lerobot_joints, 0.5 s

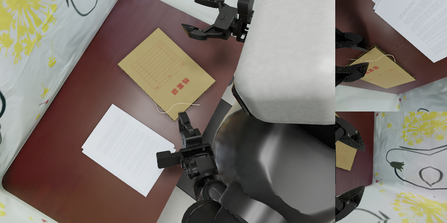R joints 47 -14 -7 -147 -14 20 2, 376 -237 232, 95 14 -27, 14 -99 1, 92. L joints 56 0 -8 -134 65 31 19, 198 30 51, 60 -43 -67, 45 -52 73, 31. Camera 158 168 920, 10 -14 -98, -81 -59 0
{"right_j1.pos": 46.8, "right_j2.pos": -13.7, "right_j3.pos": -7.3, "right_j4.pos": -146.7, "right_j5.pos": -14.0, "right_j6.pos": 19.8, "right_j7.pos": 2.0, "right_grip.pos": 100, "left_j1.pos": 56.1, "left_j2.pos": -0.1, "left_j3.pos": -8.3, "left_j4.pos": -134.0, "left_j5.pos": 64.7, "left_j6.pos": 30.7, "left_j7.pos": 19.4, "left_grip.pos": 33}

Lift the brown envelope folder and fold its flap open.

{"right_j1.pos": 46.8, "right_j2.pos": -13.7, "right_j3.pos": -7.3, "right_j4.pos": -146.7, "right_j5.pos": -14.0, "right_j6.pos": 19.8, "right_j7.pos": 2.0, "right_grip.pos": 100, "left_j1.pos": 56.6, "left_j2.pos": 2.1, "left_j3.pos": -12.5, "left_j4.pos": -131.2, "left_j5.pos": 71.2, "left_j6.pos": 24.3, "left_j7.pos": 21.5, "left_grip.pos": 33}
